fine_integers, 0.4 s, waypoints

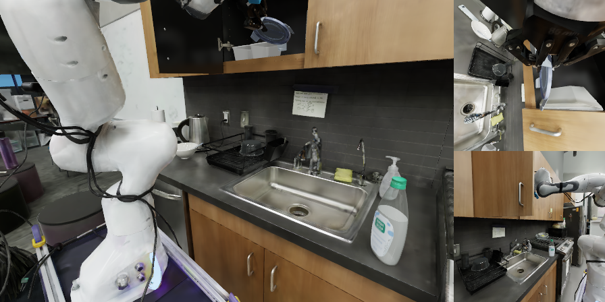R 603 40 782, 85 0 -53, 53 -7 85, 22. Camera -157 -500 597, 67 68 -31, 70 -71 -4
60290,4036,78207,16699,15600,9232,2202

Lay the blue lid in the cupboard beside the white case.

63727,5756,79650,15603,16491,9680,0
